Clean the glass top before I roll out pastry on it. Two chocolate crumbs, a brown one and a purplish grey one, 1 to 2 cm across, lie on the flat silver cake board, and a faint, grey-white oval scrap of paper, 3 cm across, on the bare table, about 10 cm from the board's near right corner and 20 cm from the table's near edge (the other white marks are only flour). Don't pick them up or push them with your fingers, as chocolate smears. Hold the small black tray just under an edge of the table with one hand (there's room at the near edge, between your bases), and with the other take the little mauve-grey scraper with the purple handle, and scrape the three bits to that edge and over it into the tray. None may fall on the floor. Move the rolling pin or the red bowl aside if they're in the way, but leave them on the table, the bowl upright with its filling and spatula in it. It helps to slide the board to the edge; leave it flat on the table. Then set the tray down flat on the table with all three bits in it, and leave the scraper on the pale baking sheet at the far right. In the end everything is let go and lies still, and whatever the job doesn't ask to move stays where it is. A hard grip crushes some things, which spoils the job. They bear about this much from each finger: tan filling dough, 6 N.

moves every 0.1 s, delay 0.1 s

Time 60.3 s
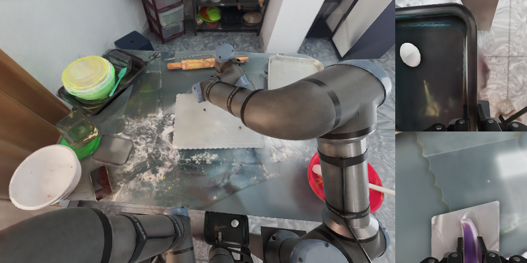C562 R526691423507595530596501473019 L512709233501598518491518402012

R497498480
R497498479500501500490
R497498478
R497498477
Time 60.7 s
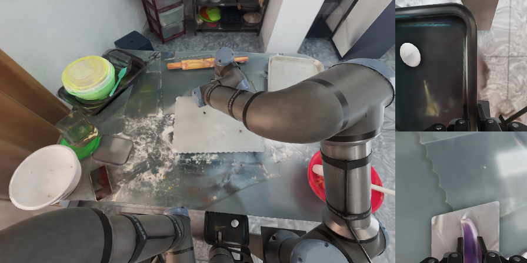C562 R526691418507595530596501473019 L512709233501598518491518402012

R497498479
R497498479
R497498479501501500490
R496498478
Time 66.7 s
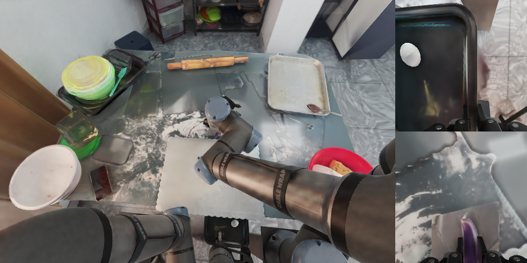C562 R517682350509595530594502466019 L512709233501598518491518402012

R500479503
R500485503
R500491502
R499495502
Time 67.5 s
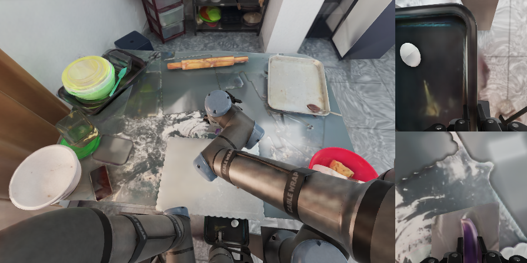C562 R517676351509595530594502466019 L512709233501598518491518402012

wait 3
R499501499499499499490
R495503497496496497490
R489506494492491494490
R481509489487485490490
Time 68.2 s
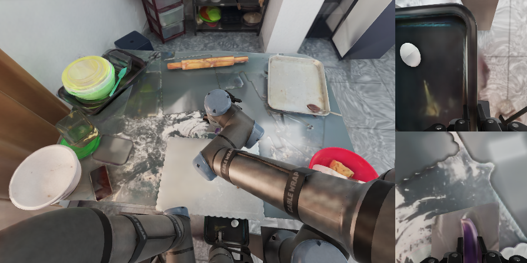C562 R516676351509595530594501467019 L512709233501598518491518402012

R473511484483478487490
R468512478478473484490
R464511472474468482490
R462508466470464481490
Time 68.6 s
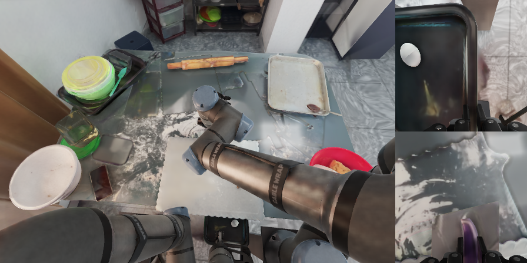C562 R511678348515597519598488483019 L512709233501598518491518402012

R462505461466462480490
R462500457464461480490
R465495454462461481490
R467489452461463482490
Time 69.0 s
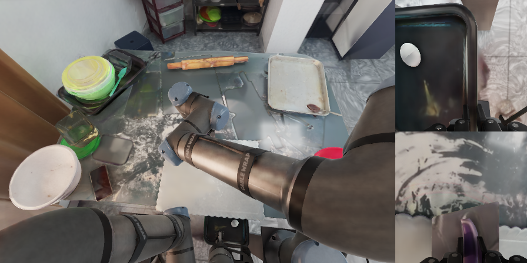C562 R502679339529596500594472519019 L512709233501598518491518402012

R471485452462465484490
R474481454463468485490
R478479457466472487490
R482479462470476489490
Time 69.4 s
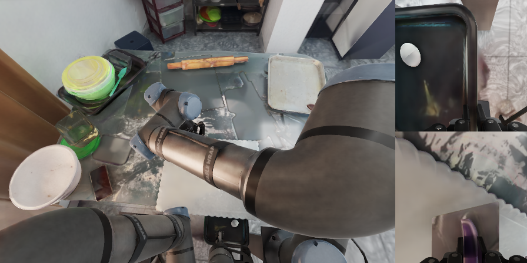C562 R495676328545588482579471554019 L512709233501598518491518402012

R485481469475481491490
R490486477482487494490
R493491485488492496490
R496495491493495498490
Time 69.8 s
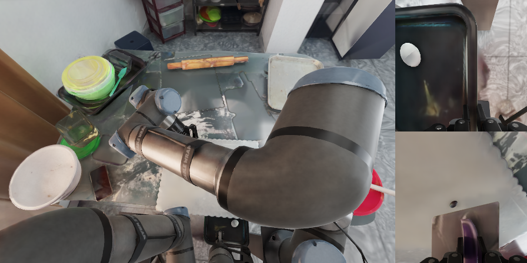C562 R491671320555579472566479572019 L512709233501598518491518402012

R498498495496498499490
R499500497
R499501498
hold
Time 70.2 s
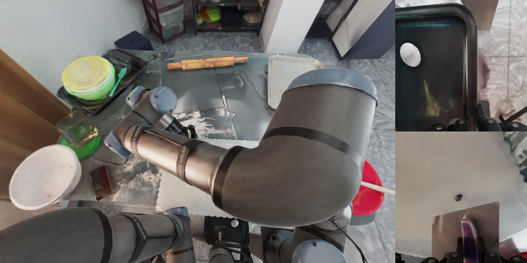C562 R490670319557577470564481575019 L512709233501598518491518402012

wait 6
R499512503
R498534506
R498545507500501500490
R499540506
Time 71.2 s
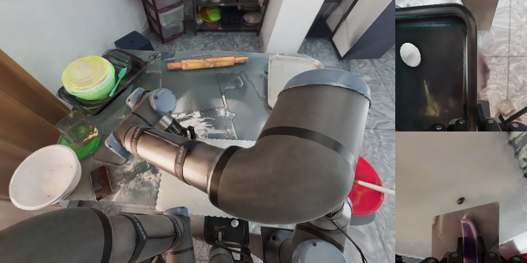C562 R490673319557576470564482575019 L512709233501598518491518402012

R500529505
R501517503
R501509502
R501504501
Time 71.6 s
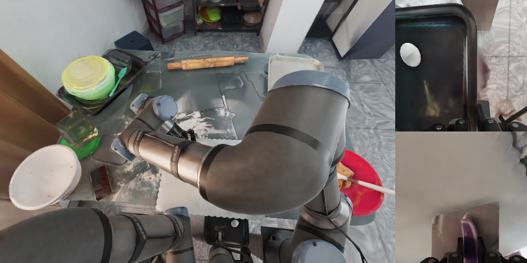C562 R489681320557576470564482574019 L512709233501598518491518402012

R501502501
hold
hold
hold
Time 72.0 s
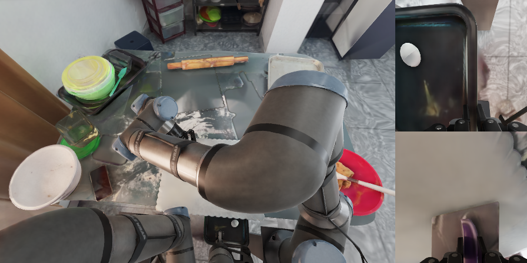C562 R489682320557576470564482574019 L512709233501598518491518402012

R505500497
R509500494
R513500491
R516499489
R516499488
R517499487
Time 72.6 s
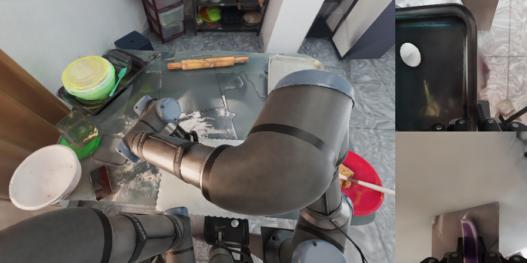C562 R492683319557576469564481574019 L512709233501598518491518402012

R518498486
R518498486
R517498487
R517498487
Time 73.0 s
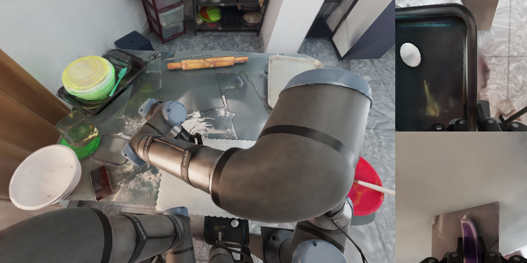C562 R497683316557576469564482574019 L512709233501598518491518402012

R517499487500499500490
R518499486
R516499487
R516499487
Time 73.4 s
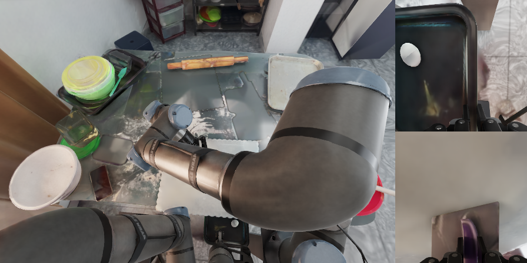C562 R502683313557576469564482574019 L512709233501598518491518402012

R517498487
R518498487
R516498488
R516499488
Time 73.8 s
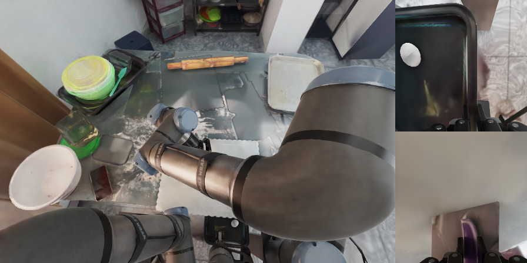C562 R506683310558576469564482575019 L512709233501598518491518402012

R517499488
R518499487
R516499488
R516499487501501501490
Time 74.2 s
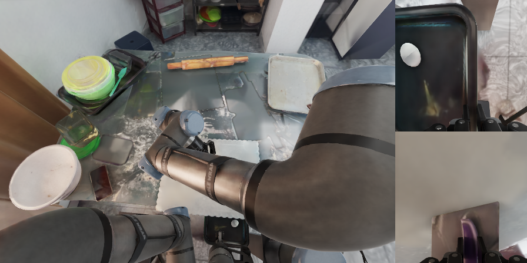C562 R510683307558576469564482575019 L512709233501598518491518402012

R516499487
R517499486501503501490
R516498487
R516498487500504500490
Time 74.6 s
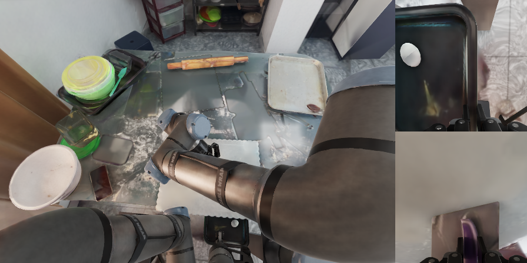C562 R515683304557576469565481574019 L512709233501598518491518402012

R517499486500506500490
R517499486500507500490
R516499487500507500490
R515499486500509500490
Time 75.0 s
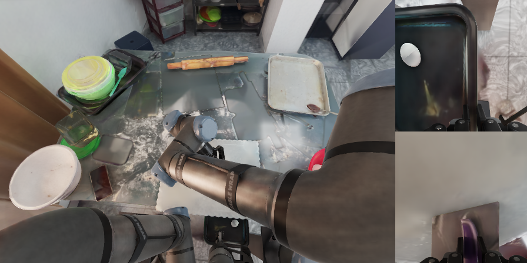C562 R519683300556576467568481571019 L512709233501598518491518402012

R515499485500511500490
R516499484500514501490
R513499486501512501490
R513499485501515501490
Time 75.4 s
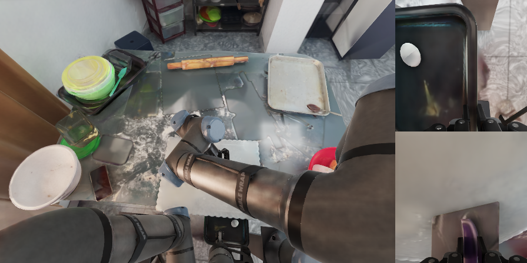C562 R523683297553576462574481565019 L512709233501598518491518402012

R512499484501518500490
R510499486500517500490
R510499485500521500490
R509499484500523500490
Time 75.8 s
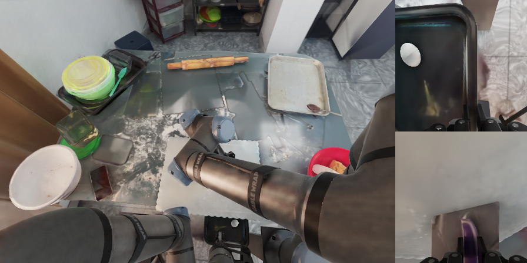C562 R526683293547576455582481554019 L512709233501598518491518402012

R508499482500526500490
R508499481500528500490
R506499481500529500490
R505499481500530501490
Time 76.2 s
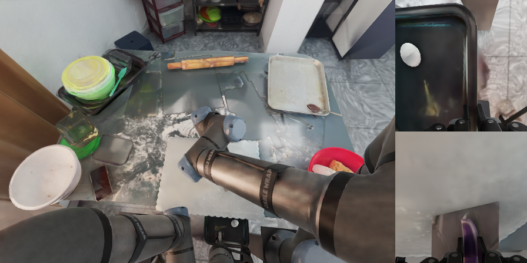C562 R528683289537576447591481537019 L512709233501598518491518402012

R503499481501530501490
R502499481501530501490
R501499481501530500490
R500499480500530500490
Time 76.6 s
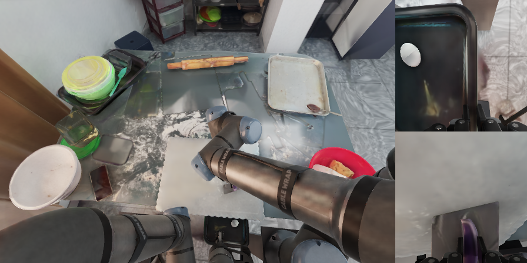C562 R529683285522576439597482513019 L512709233501598518491518402012

R499499480500530500490
R497499479500530500490
R496499478500529500490
R495499477500527500490
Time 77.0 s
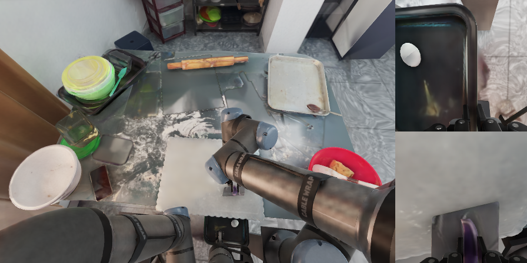C562 R529683280507576436598481488019 L512709233501598518491518402012

R495499479500523500490
R494499479500519500490
R493499479500516501490
R492499478500513501490
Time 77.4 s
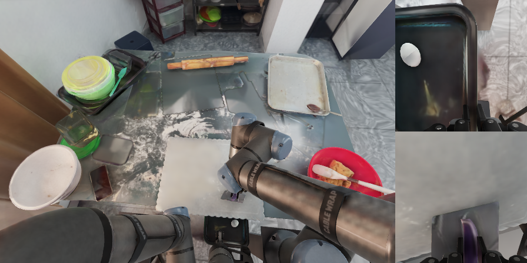C562 R528683274494576436593481469019 L512709233501598518491518402012

R492499481500511501490
R492499480500507500490
R492499480500504500490
R492499478
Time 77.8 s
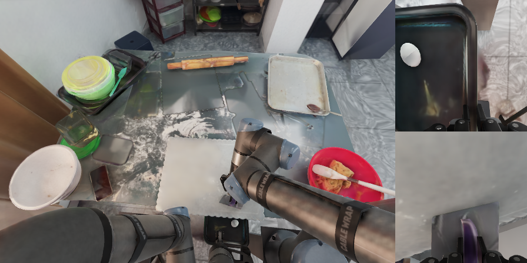C562 R527683269487576437590482460019 L512709233501598518491518402012

R492499480
R492499479501498500490
R492499479501496500490
R493499479501495500490
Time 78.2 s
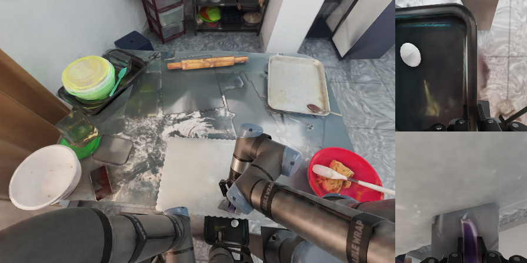C562 R525683264487576437589481459019 L512709233501598518491518402012

R493499479500494500490
R493499480500493501490
R494499481500493501490
R495499483500493501490
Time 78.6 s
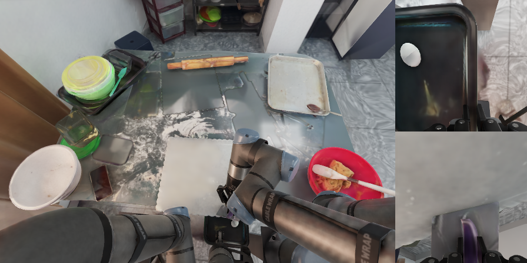C562 R524683259490576436591481463019 L512709233501598518491518402012

R496499484500494500490
R496499485500495500490
R496499485500497500490
R496499486
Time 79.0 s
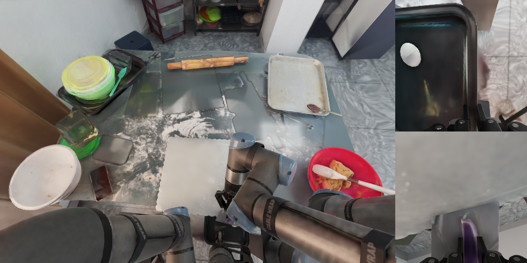C562 R523683255493576436593481468019 L512709233501598518491518402012

R496499486
R496499486
R496498487497500501490
R497496488494500502490
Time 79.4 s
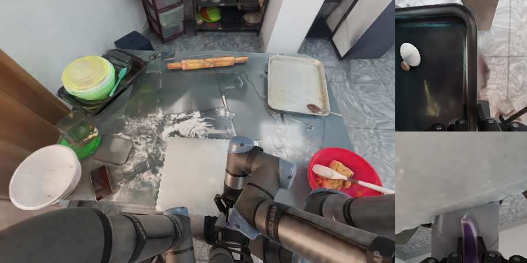C562 R522683252494576436593481469019 L512709233501598518491518402012

R497490492491500502490
R499485496488499503490
R499485499490500502490
R499482502493500502490
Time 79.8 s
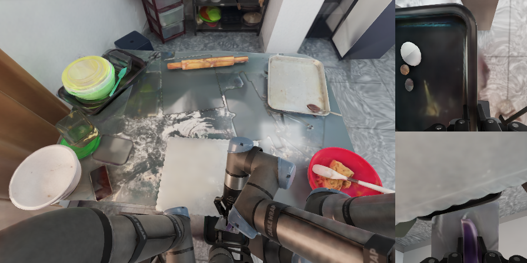C562 R522681250493572431594481470019 L512709233501598518491518402012

R499480503496500501490
R499478503
R499476503
R500475503
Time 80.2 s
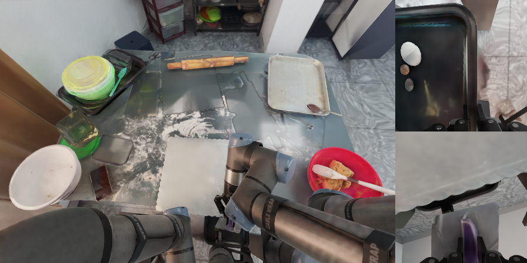C562 R522677250492568427594480471019 L512709233501598518491518402012

R500474504
R500474504
R500479503
R500485502
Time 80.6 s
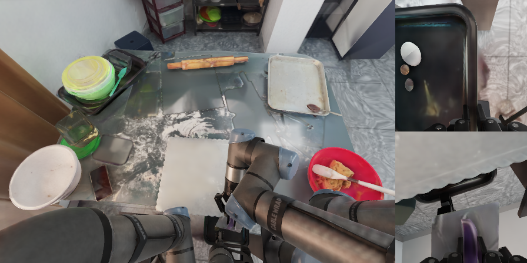C562 R522671251492568427594480471019 L512709233501598518491518402012

R500491502
R500495501
R499497501
hold
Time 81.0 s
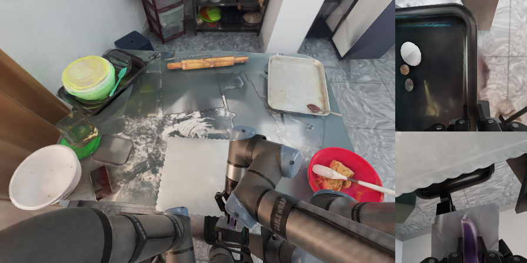C562 R522669251492568427594480471019 L512709233501598518491518402012

hold
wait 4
R498502507501500501490
R494504529506500504490
R489507565513501507490
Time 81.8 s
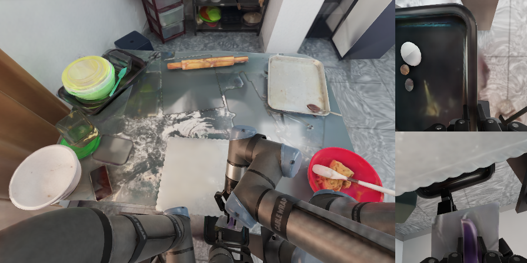C562 R522668252492569428594481471019 L512709233501598518491518402012

R488511610522501511490
R495514658531502512490
R500512636526501510490
R504509602520501506490
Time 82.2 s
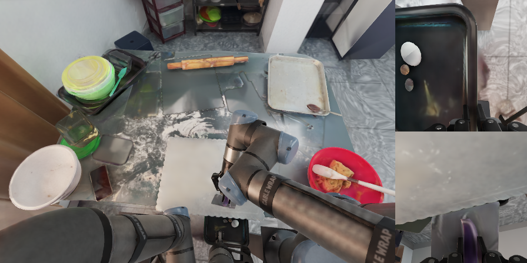C562 R518671274485578439595493469019 L512709233501598518491518402012

R520511628524501505490
R545514670532502502490
R542512649528502501490
R537509615522502500490
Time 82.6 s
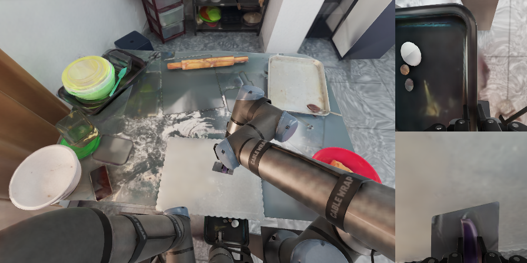C562 R521673306480588457594505468019 L512709233501598518491518402012

R565510640526503497490
R554508606520502497490
R595510648528504493490
R581508616522503494490
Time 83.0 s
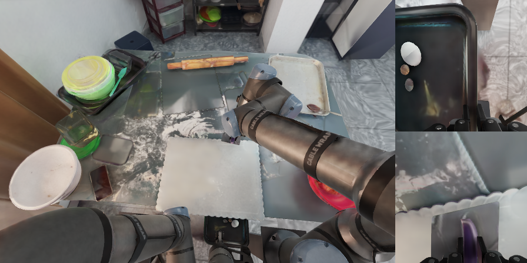C562 R533676338480595477594511467019 L512709233501598518491518402012

R565506587516503495490
R600506608520504490490
R581504582515503492490
R627504608521505486490
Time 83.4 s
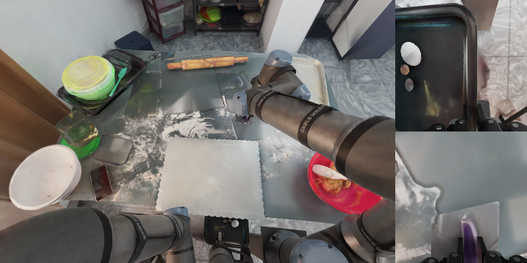C562 R551677365485599494594512467019 L512709233501598518491518402012

R604503583516504489490
R638503593519506484490
R608502567514505488490
R628502567514506485490
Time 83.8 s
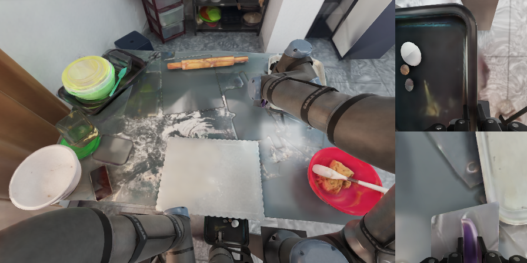C562 R578678388495599510593508465019 L512709233501598518491518402012

R597501547510505489490
R603501543510505488490
R587501532508504490490
R564501522505503492490
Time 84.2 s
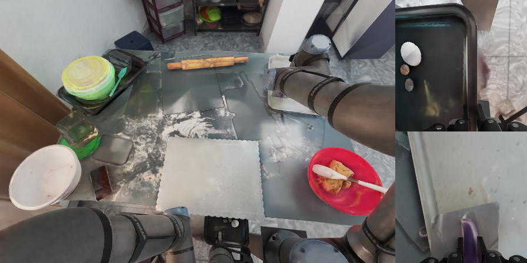C562 R604678402506598520592502462019 L512709233501598518491518402012

R542501513503502495490
R524501507502501497490
R513501503
R507501501
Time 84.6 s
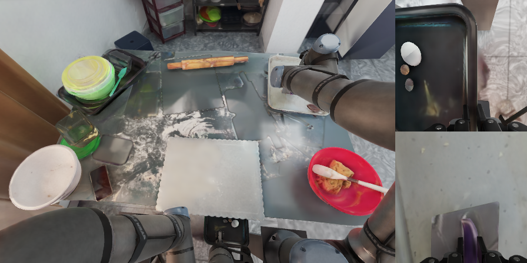C562 R615678406511596524592499460019 L512709233501598518491518402012

R504501500
R502501500
hold
hold
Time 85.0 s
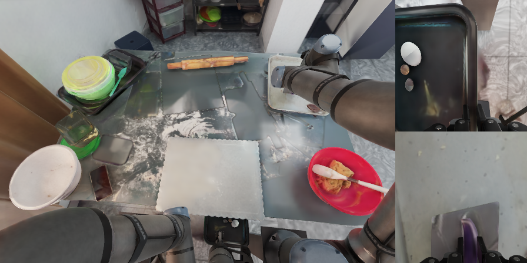C562 R617678407512596524592499460019 L512709233501598518491518402012

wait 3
R500512500
R500534500
R500545499499499500490
R500541499
R500529499
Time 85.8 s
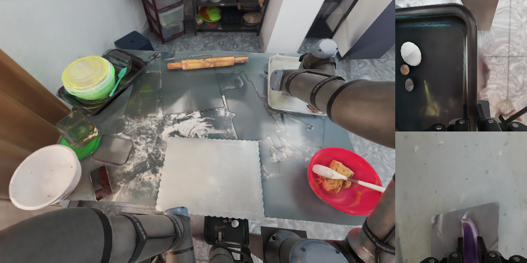C562 R617684407512596524592499460019 L512709233501598518491518402012

R500517499
R500509499
R500505499
R500502499
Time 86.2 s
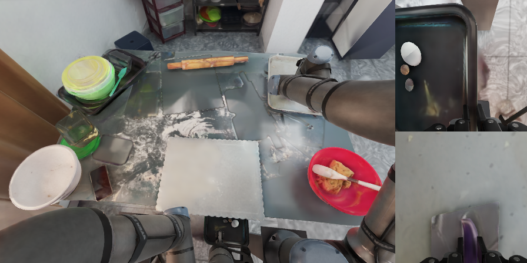C562 R617689407512596524592498461019 L512709233501598518491518402012

hold
hold
R500500499500500500521
R500499500500500500521
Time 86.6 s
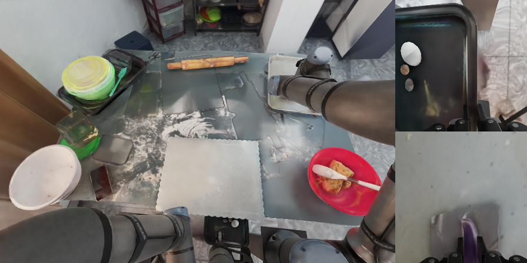C562 R617690406512596523592498461019 L512709233501598518491518402012

R500499500500500500521
R500499500500500500521
R500493500500500500514
R500487500
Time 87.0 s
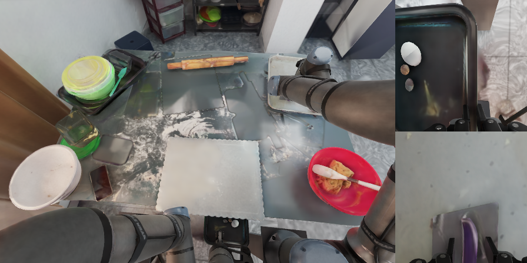C562 R617690406512597523592498461039 L512709233501598518491518402012

R500481500
R500476501
R500474501
R500473501
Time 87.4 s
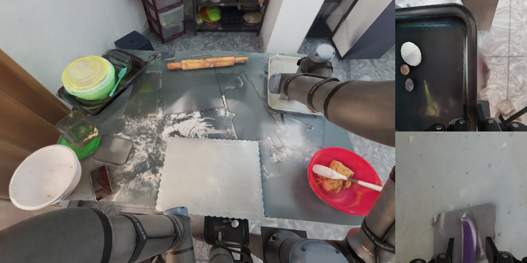C562 R617687406512597523592498461039 L512709233501598518491518402012

R500473501
R500473501
R500473501
R500473501
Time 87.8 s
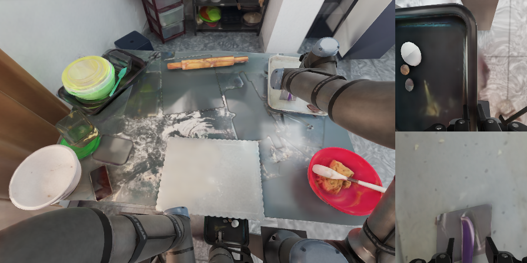C562 R617681406512597523592498461039 L512709233501598518491518402012

R500479501
R500485501
R500491501
R500494501
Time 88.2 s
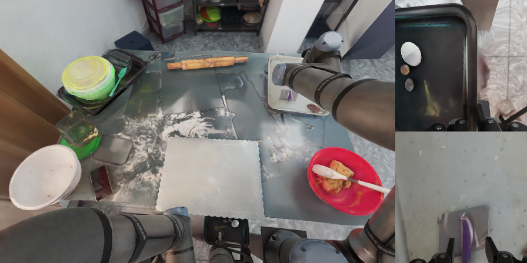C562 R617676406512597523592498461039 L512709233501598518491518402012

R500497501
hold
hold
hold
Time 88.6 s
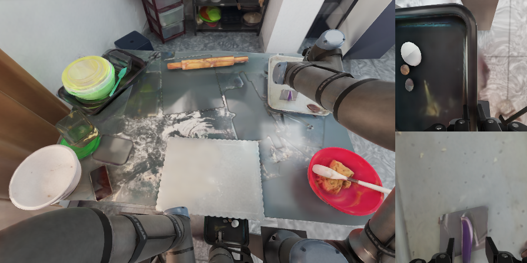C562 R617675406512597523592498461039 L512709233501598518491518402012

hold
L500500487
L497500465
L495500453
L496500459
L497500471
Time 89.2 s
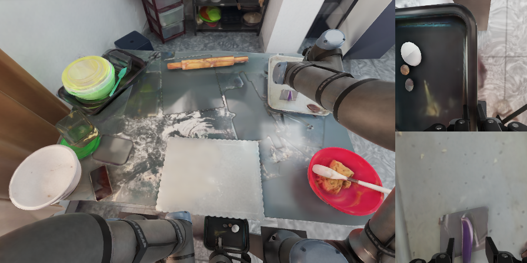C562 R617674407512596524592498461039 L511709227502598518491518402012

L498500483
L499500492
L499500496
hold
